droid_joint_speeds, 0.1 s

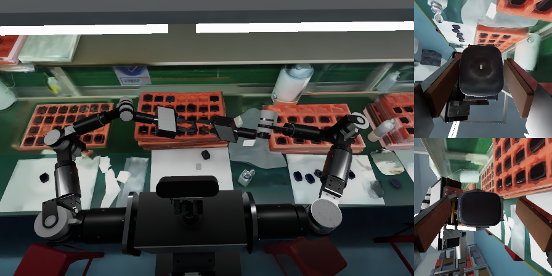R joints -8 60 13 -117 53 33 122, 450 -40 319, 38 88 -28, -6 -28 -96, 62. L joints 3 69 -12 -94 73 -39 15, 448 12 316, 7 -89 -45, 99 13 -10, 40. Camera -146 -42 1271, 49 -2 -87, -3 -100 1

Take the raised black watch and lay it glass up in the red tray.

[-0.02, 0.12, 0.02, 0.07, -0.06, 0.05, 0.03, 0.18, 0.00, 0.00, 0.00, 0.00, 0.00, 0.00, 0.00, 0.61]
